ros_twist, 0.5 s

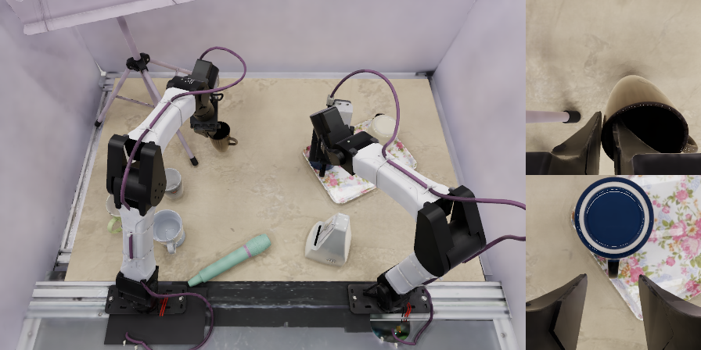R 361 -163 126, 65 -9 -76, -13 -99 1, 47. L 455 168 92, 36 -3 -93, -1 -100 3, 7. Camera -152 18 966, 47 -1 -88, 0 -100 0

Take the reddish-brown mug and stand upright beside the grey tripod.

right_twist: {linear: {x: 0.028, y: 0.010, z: -0.038}, angular: {x: 0.06, y: -0.19, z: -0.03}}
right_gripper: {position: 0.047}
left_twist: {linear: {x: -0.002, y: -0.002, z: -0.021}, angular: {x: 0.01, y: -0.02, z: 0.00}}
left_gripper: {position: 0.000}
